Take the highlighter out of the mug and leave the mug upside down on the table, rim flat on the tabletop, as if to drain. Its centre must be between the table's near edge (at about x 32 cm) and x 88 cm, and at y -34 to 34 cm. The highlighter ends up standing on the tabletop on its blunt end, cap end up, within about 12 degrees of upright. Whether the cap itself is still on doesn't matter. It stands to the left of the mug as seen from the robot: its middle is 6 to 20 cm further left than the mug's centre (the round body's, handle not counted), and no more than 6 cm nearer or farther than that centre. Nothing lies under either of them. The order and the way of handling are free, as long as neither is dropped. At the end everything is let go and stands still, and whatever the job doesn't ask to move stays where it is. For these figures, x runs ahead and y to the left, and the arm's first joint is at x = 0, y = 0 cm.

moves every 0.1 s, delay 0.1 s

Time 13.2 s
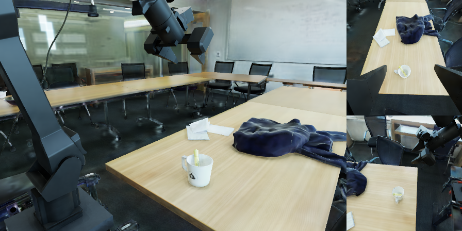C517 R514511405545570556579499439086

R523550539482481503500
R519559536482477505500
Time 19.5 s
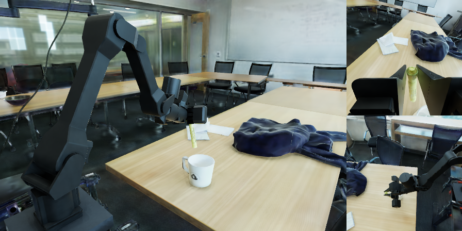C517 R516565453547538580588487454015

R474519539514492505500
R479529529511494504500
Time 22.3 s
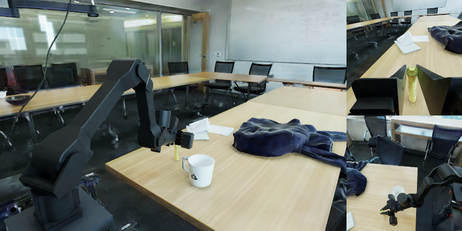C517 R506589466535530588592507461015

R500501500500500500525
R500501500500500500525
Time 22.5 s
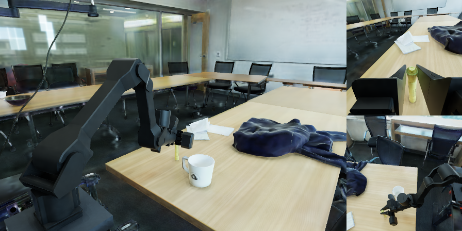C517 R506589466535531588592507461020

R500501500500500500515
hold
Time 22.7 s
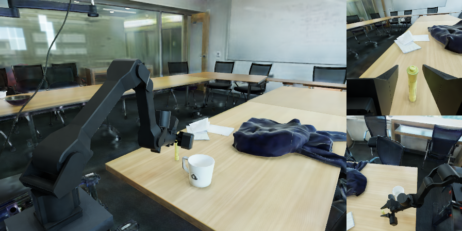C517 R506589466535531588592507461041

hold
hold
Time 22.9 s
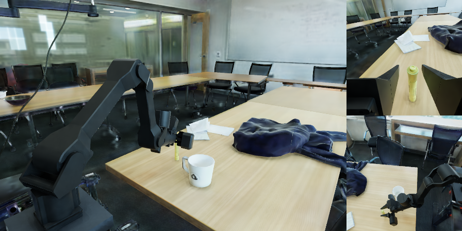C517 R506589466535531588592507461040

hold
R500494498500500500507
R499488497499500500507
R502477498490501499512
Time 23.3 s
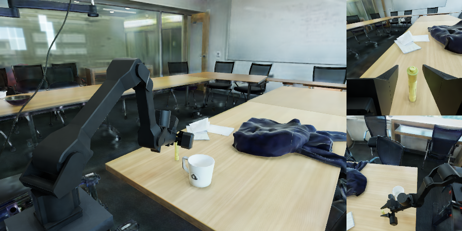C517 R506587466535531588592507461048

R506470500482501499507
R509472496468500499518
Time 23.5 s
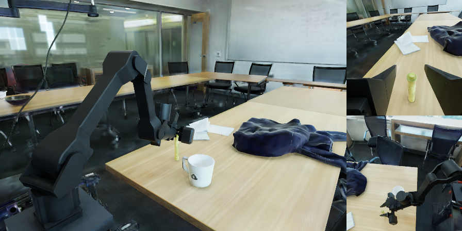C517 R506583466535538586592504460053

R510481490457500499512
R507490480453494495517
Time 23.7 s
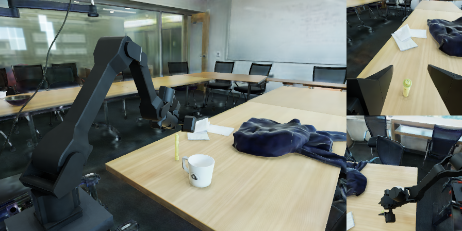C517 R509577465535563569592491462070

R504499471454488492509
R501507468456481491505
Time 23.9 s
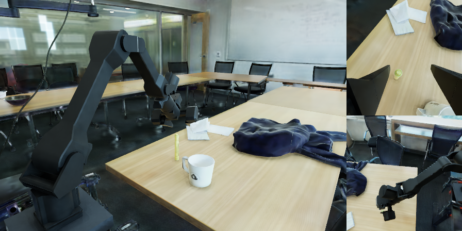C517 R509576461533577554593480470077

R500512466457477492500
R500515466460472493500
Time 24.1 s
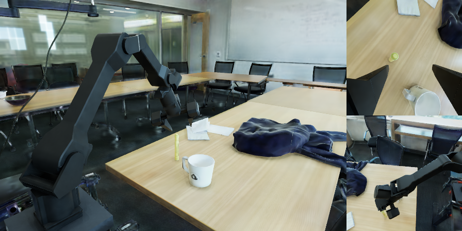C517 R509578453531591528595468499079

R500516468462469495500
R499518471465468498500
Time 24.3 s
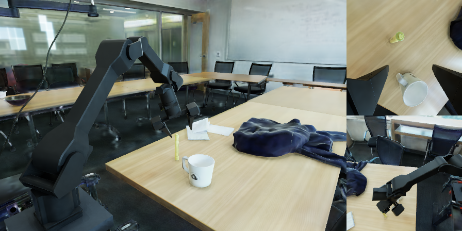C517 R509580448529594515593468521079

R500518473467469500500
R499516478473473501500
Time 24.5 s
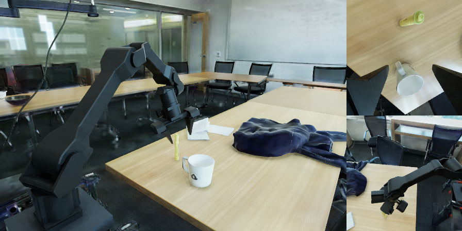C517 R509584442527596499585476547079

R499513482477477502500
R499509487484484503500
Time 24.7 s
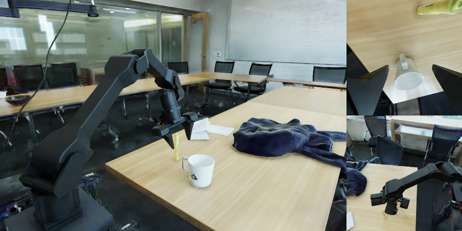C517 R509587438527595485573490568079

R500507490488487503500
R500504495494493501500
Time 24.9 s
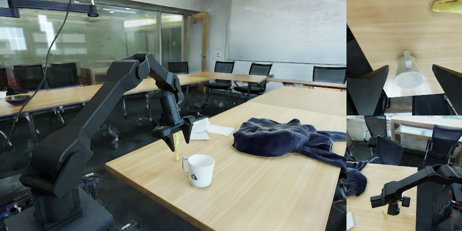C517 R508589435526594479566499575079

R501501499498497500500
hold
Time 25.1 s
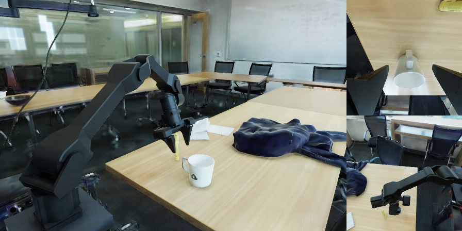C517 R509589435527594478564500577079

hold
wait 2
R501501500500500500473
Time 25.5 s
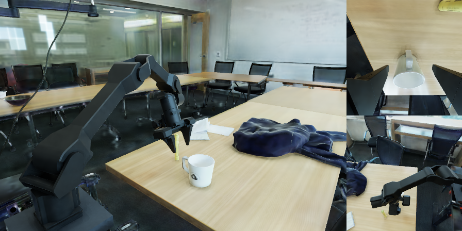C517 R509589435527594478564500577079

R501505499500501500473
R503509500500500500486
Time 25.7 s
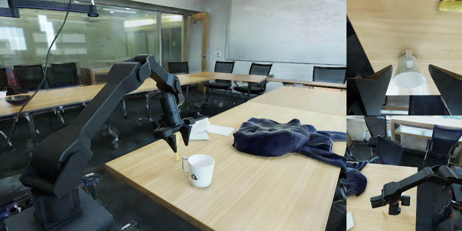C517 R509590435527594478564500577044

R505514498500500500508
R506517498
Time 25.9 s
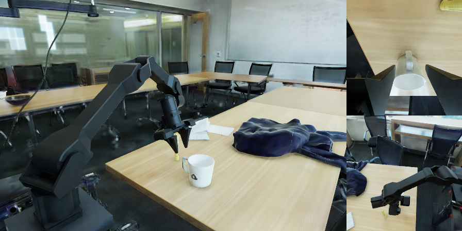C517 R510592435527594478564500577051

R506519497
R506517497
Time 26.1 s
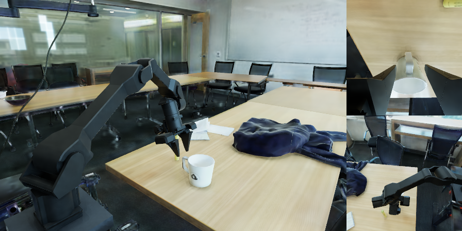C517 R510595434527594478564500577051

R504514498
R503511498
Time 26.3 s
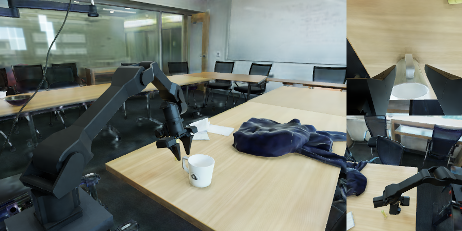C517 R511598434526594478564500577051

R502507498
R501503499
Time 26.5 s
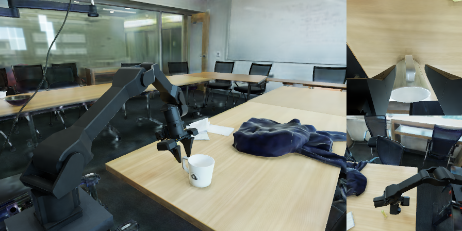C517 R512600433526594478564500577051

hold
hold
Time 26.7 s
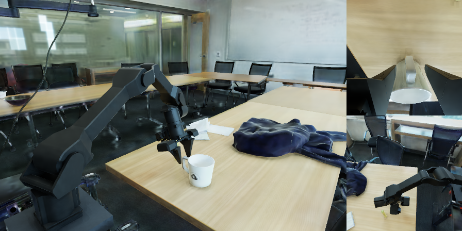C517 R512601433526594478564500577051

hold
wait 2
R500500501500501500460
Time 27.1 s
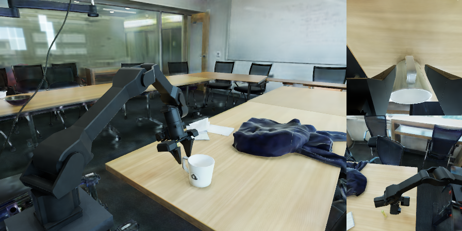C517 R512601433526594478564500577051

R500500500500501500460
R501500500500501500463
